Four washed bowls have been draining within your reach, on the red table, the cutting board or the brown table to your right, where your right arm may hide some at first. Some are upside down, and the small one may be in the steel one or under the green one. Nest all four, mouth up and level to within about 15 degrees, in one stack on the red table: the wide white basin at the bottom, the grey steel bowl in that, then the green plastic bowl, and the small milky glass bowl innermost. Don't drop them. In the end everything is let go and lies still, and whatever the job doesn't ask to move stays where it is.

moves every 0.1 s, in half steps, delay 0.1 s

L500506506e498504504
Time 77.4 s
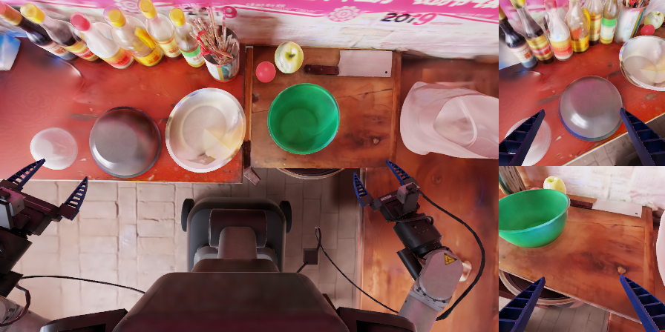C595 R603688239470555577593501536102e587630132 L399660240533557575591501459102e414639139

L506524526496498496500e497512518
L514546551493496492500e493522539
L526560574491496491500e492530555
L539572591489496493500e491534569
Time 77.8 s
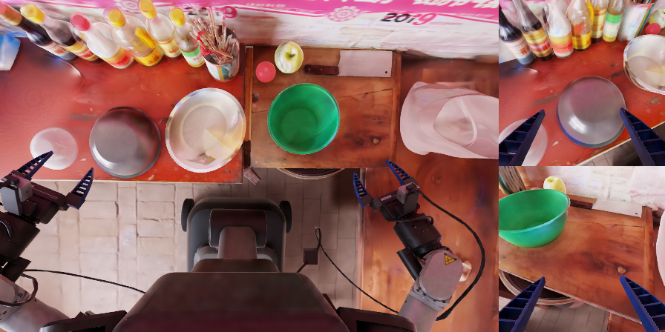C595 R603688239470555577593501536102e587630132 L401669249533559573593495463102e413642146

L552576604488498497500e492534579
L565576607488500499500e495530587
L571566607490502505500e497526589
L574556601491506509500e499520586
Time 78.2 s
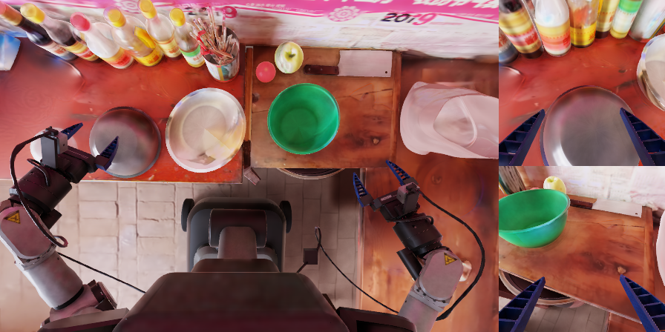C595 R603688239470555577593501536102e587630132 L412686270531566568594492466102e412648161

L569542591495506512500e500514582
L560528578499506512500e503508568
L549518556501506510500e502504552
L527508536501504508500e501502532
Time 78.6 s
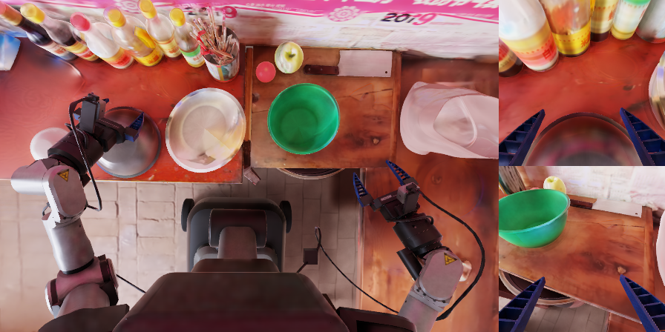C595 R603688239470555577593501536102e587630132 L424693286528570566593499462102e413650174

L511502515e499500514
L502498504
hold
hold
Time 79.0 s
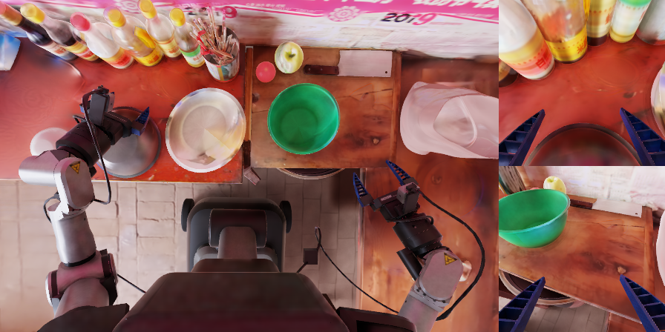C595 R603688239470555577593501536102e587630132 L426693287527571565592500461102e413651177

hold
L498512500
L498524498
L500532496
L500532494
L500532494
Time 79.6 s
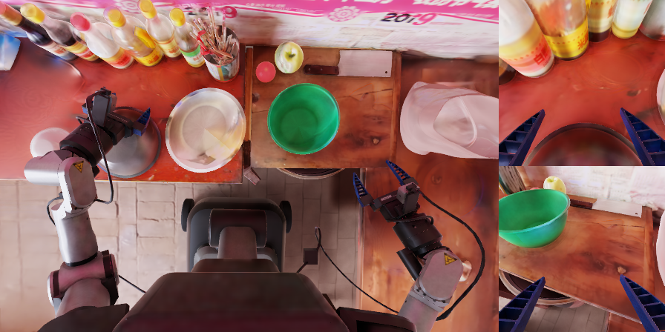C595 R603688239470555577593501536102e587630132 L425698287527570566592501461102e414651176

L500532494
L502528496
L499524490
L495522482
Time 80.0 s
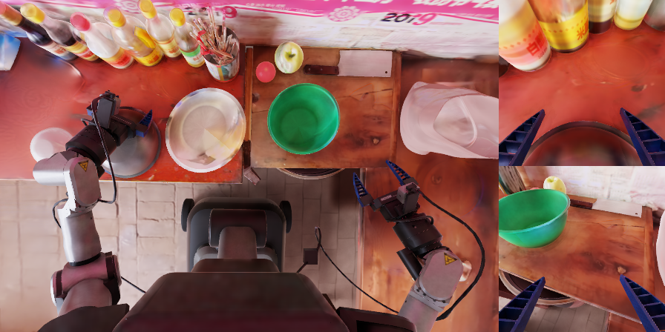C595 R603688239470555577593501536102e587630132 L424703286527570566592501461102e415652175

L495518484
L496510480
L498504474
L497506466
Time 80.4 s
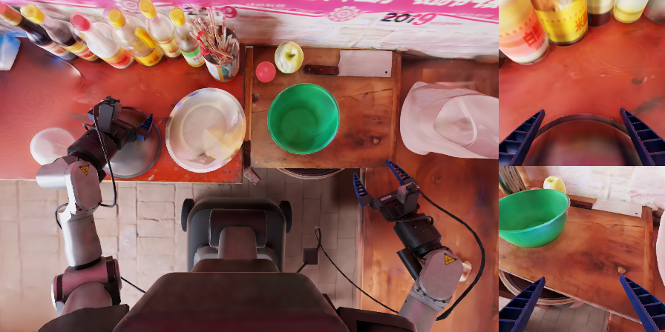C595 R603688239470555577593501536102e587630132 L424704283527570566592501461102e415651172

L497506466
L497506466
L500506476
L500506476
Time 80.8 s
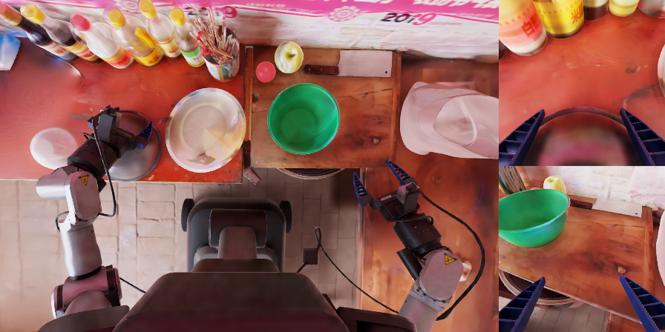C595 R603688239470555577593501536102e587630132 L424704278527570566592501461102e415651166

L500506470
L497506464
L497506464
L497506464
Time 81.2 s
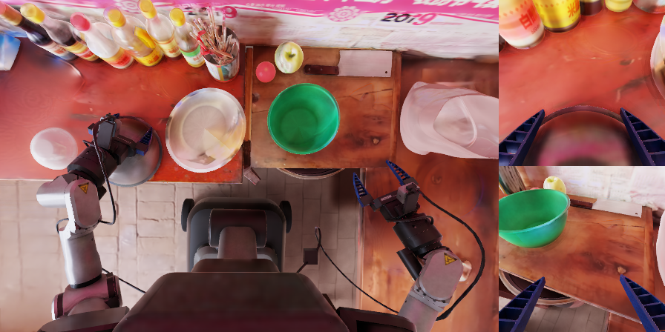C595 R603688239470555577593501536102e587630132 L423704272527570566592501461102e416650162

L498506474
L498506474
L498506470
L497506466
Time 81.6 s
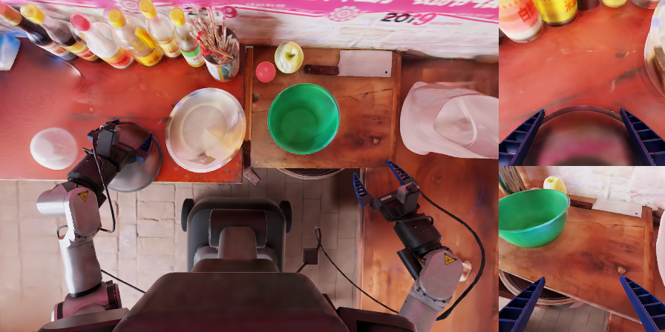C595 R603688239470555577593501536102e587630132 L423704268527570566592501461103e416649157

L497506464
L497506464
L496506474
L499496490
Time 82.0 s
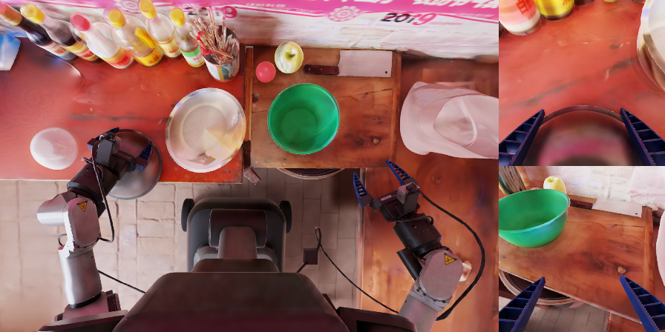C595 R603688239470555577593501536102e587630132 L423704262527570566592501461103e416648153

L502484502
L502484504
L496480500
L493478490
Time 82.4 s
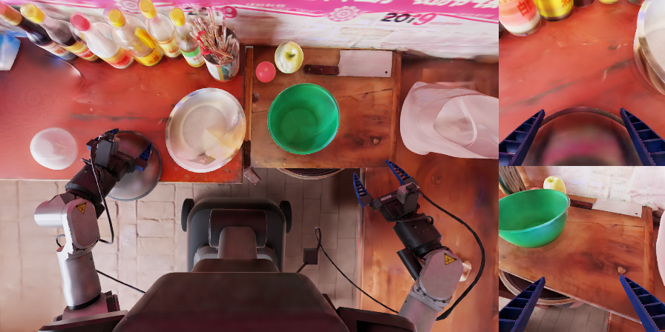C595 R603688239470555577593501536102e587630132 L423701262527571565592500461103e416647152

L493474487
L493476487
L493474487
L493474485
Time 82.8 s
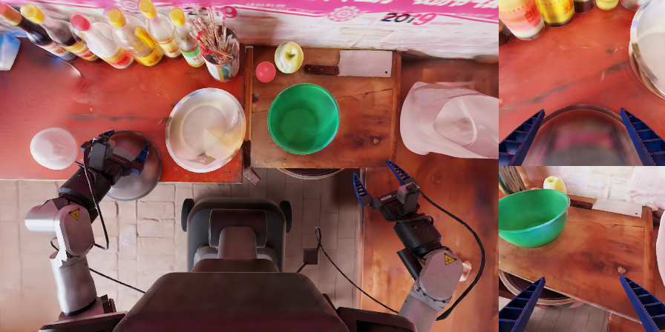C595 R603688239470555577593501536102e587630132 L422696260527570565592500461103e415646150

L493478487
L493478489
L493476487
L491474487
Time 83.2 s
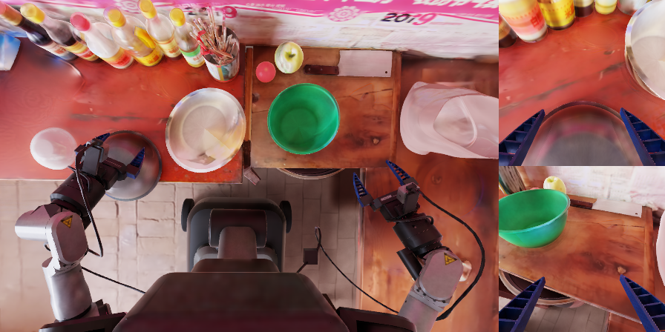C595 R603688239470555577593501536102e587630132 L421690257527570565592500461103e413643147

L491476487
L493474487
L493474485
L493478487
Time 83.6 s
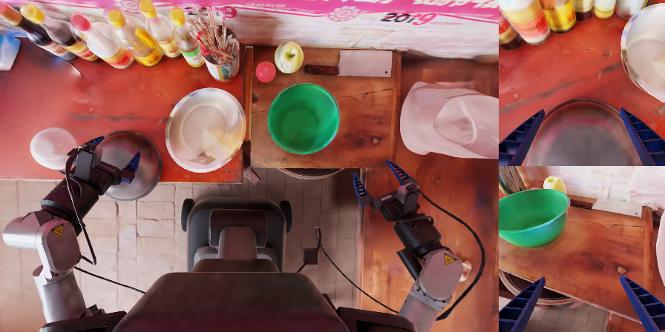C595 R603688239470555577593501536102e587630132 L420686255527570566592500461103e412641145

L493478487
L493476487
L493476487
L493476487
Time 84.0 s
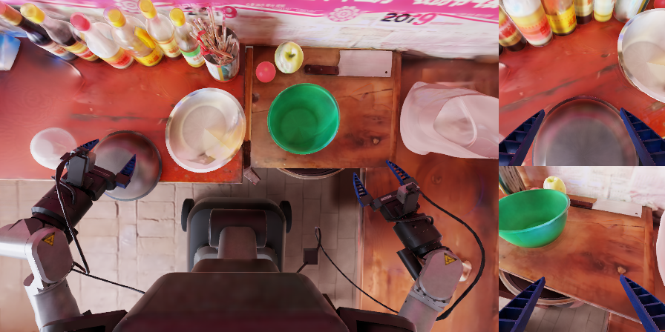C595 R603688239470555577593501536102e587630132 L419681253527570566592500461103e411639143

L493474487
L491474487
L493478487
L495488492
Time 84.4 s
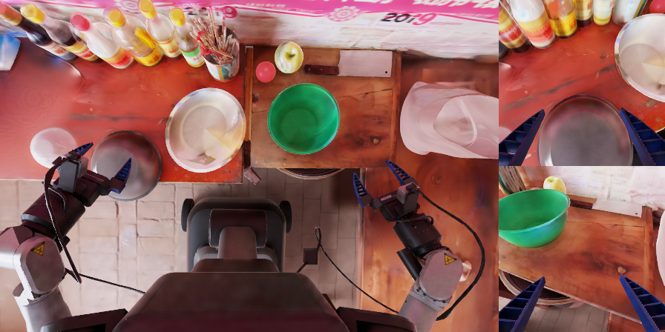C595 R603688239470555577593501536102e587630132 L418676250527570566592500461103e410637141

L498498496
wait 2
L502502498e500500500
L511506493498502494500e502498498
L523510488495504488500e502498496
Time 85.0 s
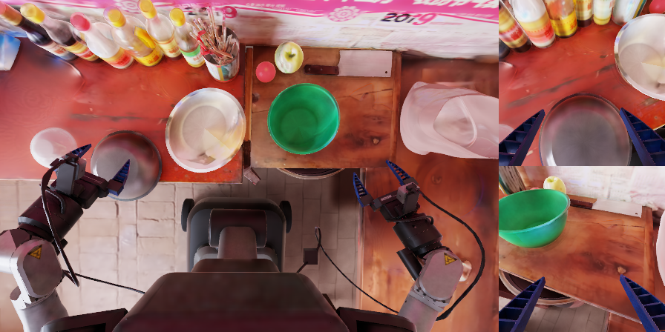C595 R603688239470555577593501536102e587630132 L419675249529570565592499461103e409636140

L532518479495506484500e503496492
L544522472492508479500e505494488
L552522468492506473500e505494488
L559518463492508469500e507494485
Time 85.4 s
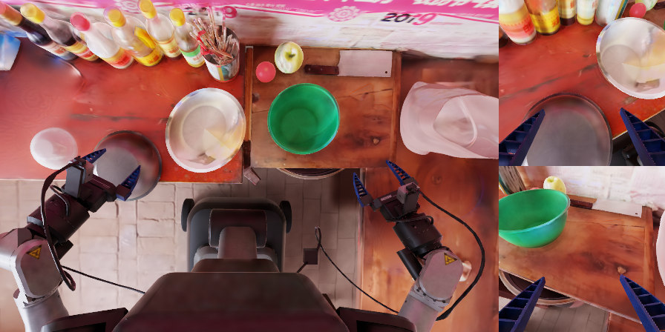C595 R603688239470555577593501536102e587630132 L428679245543568560588483456103e410635138

L563516459491506465500e509492483
L565512459491504461500e509492483
L563504457491502459500e509490481
L559496459491500457500e509490481
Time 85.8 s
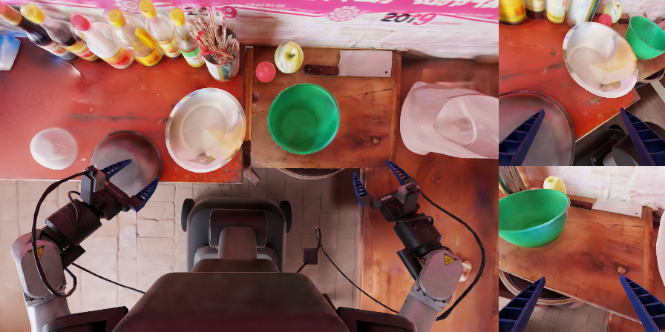C595 R603688239470555577593501536102e587630132 L443680235565554554576453455103e412633134

L553490462492496452500e510488479
L545486464494492452500e512488479
L534482469492488452500e512486477
L522478474492482452500e512484477
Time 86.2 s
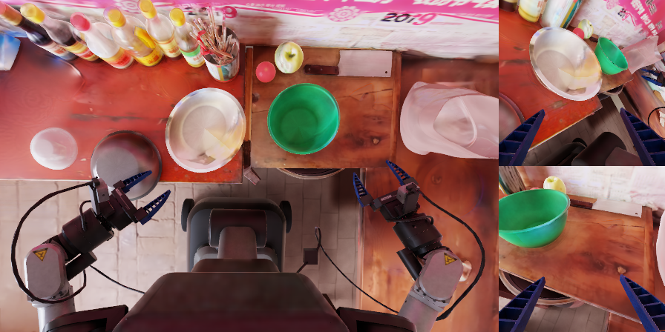C595 R603688239470555577593501536102e587630132 L452676229576533555560430460103e414631131

L508480479492478452500e514484477
L495486482492474454500e514484479
L479490486493470458500e514482479
L467496487489466461500e514482477
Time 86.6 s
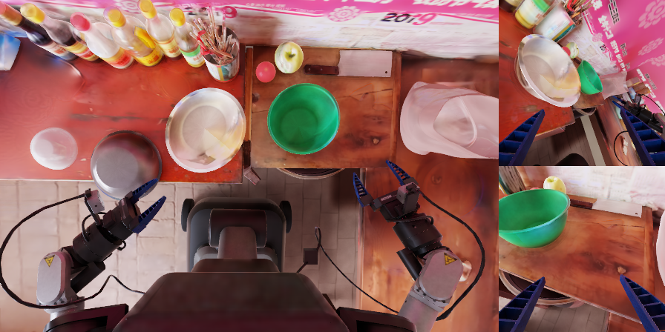C595 R603688239470555577593501536102e587630132 L450671226570508571537411474103e417627126

L457506487489462463500e514482479
L449516484487462467500e515482481
L442526480486460471500e515482481
L436530475486460475500e515482481
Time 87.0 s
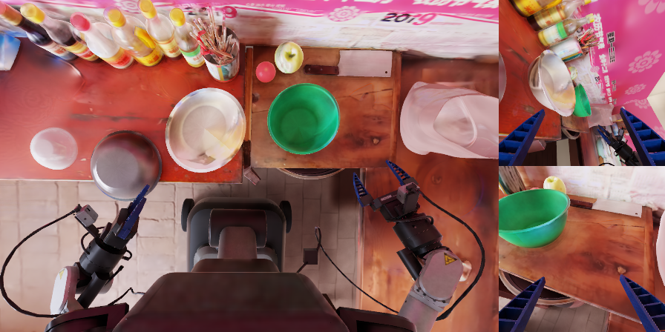C595 R603688239470555577593501536102e587630132 L440672224551500586522403487103e419624122

L435538469484460479500e513482483
L435542465483462483500e513482483
L439546459483464483500e513484485
L442546454483466487500e511486487
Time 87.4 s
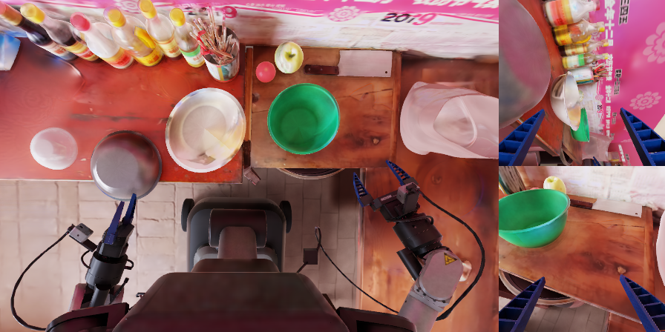C595 R603688239470555577593501536102e587630132 L424681216523506597509400504103e422620119

L450546454483470491500e509486489
L454542455485474493500e509488491
L463536459487478493500e507490491
L471530464490482495500e508490493
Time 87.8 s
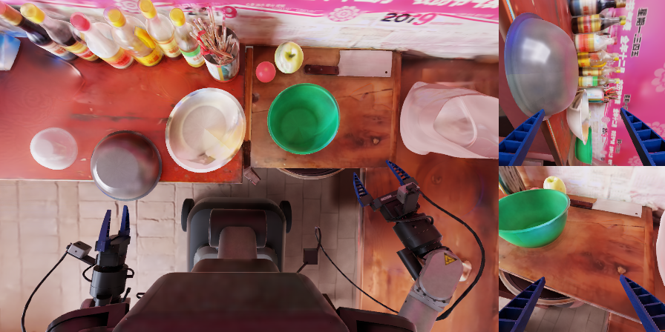C595 R603688239470555577593501536102e587630132 L416688209507513599502401513103e423618117

L482522473492486497500e506492494
L489514485494492498500e504494496
L497508492e502498498
L500502496
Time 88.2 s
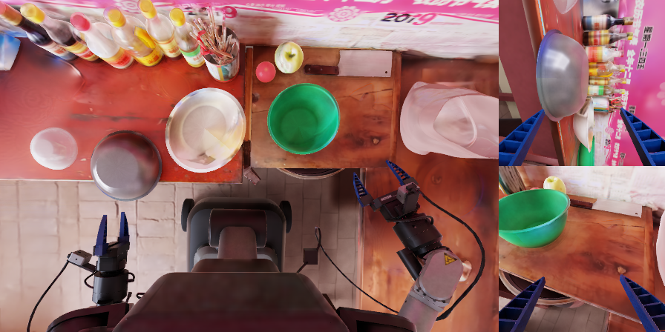C595 R603688239470555577593501536102e587630132 L413691205501517599500401517103e424617116

hold
hold
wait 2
L498512506
L499522512
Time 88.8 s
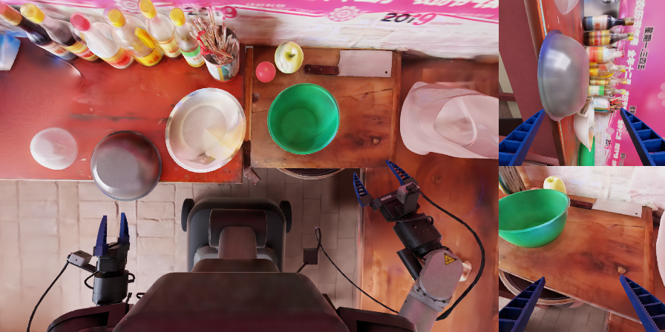C595 R603688239470555577593501536102e587630132 L413691205501518598500402518103e424618117

L501526516
L501526514
L501526514
L501526516
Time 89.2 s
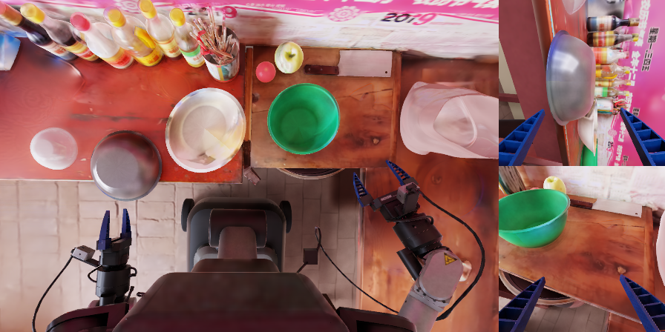C595 R603688239470555577593501536102e587630132 L413697208500518598500402518103e424623119

L503526518
L503524516
L504516522
L502508528
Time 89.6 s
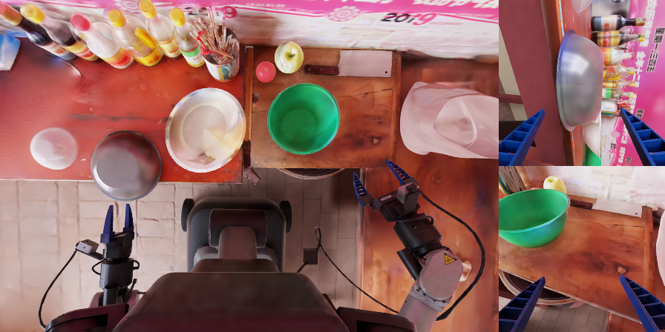C595 R603688239470555577593501536102e587630132 L413701211500518598500402518103e423627122

L503506532
L501504532
L501504532
L501504532
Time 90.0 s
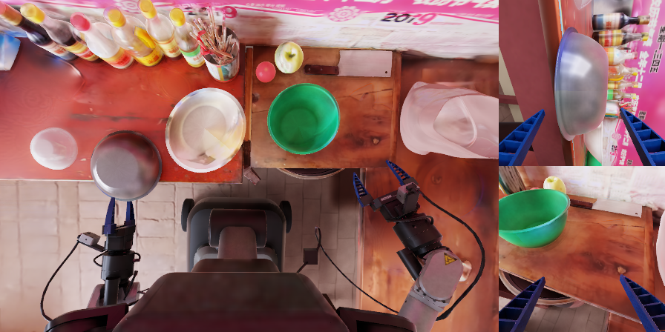C595 R603688239470555577593501536102e587630132 L413703217501518598500402518103e423630125

L501502534
L499502532
L499496516504500502463
L500492502506500502463
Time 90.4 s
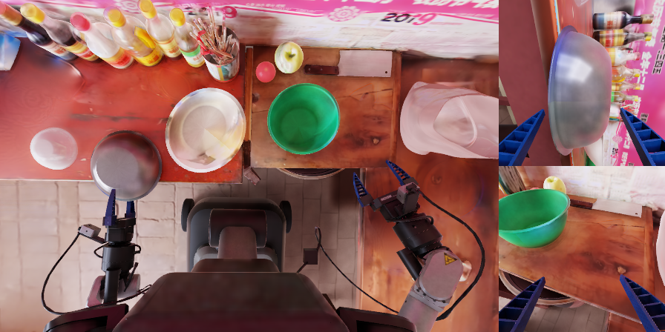C595 R603688239470555577593501536102e587630132 L413703221501517599500401517080e423632126

L500482498508500501467
L500472500512500501485
L498476502510500501493
L498480502508500501488
